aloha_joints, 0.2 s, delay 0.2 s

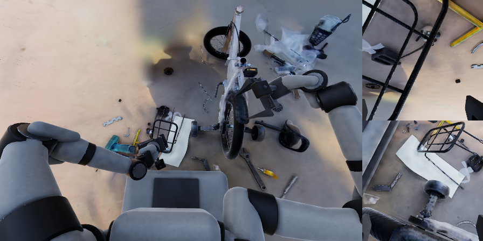R joints 39 101 74 -114 59 -4 -95, 368 -244 467, -9 66 -75, 93 32 17, 89. L joints -74 37 -125 -119 -63 50 -56, 327 116 197, 57 17 -80, -37 93 -7, 80. Camera 89 -34 933, 43 1 -90, 0 -100 -1
[-1.294, 0.638, -2.174, -2.080, -1.096, 0.874, -0.984, 0.89, 0.688, 1.763, 1.290, -1.996, 1.033, -0.078, -1.666, 0.99]

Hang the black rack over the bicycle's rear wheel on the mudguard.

[-1.259, 0.544, -2.266, -1.958, -1.390, 0.820, -1.042, 0.89, 0.690, 1.760, 1.288, -1.999, 1.035, -0.071, -1.673, 0.99]
